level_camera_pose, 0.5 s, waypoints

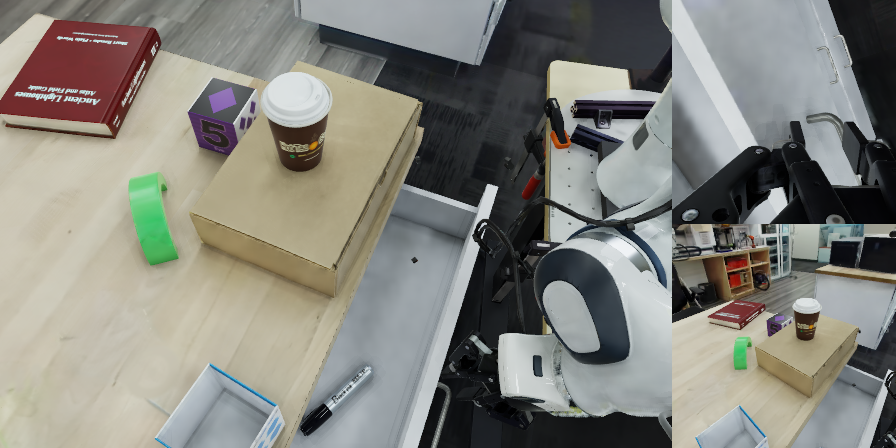R 171 727 201, -44 88 20, 57 44 -69, 34. Camera 647, 0 84 54, 100 0 0
R543682300456588520557544431034

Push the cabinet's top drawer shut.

R527683307447581523552553434034
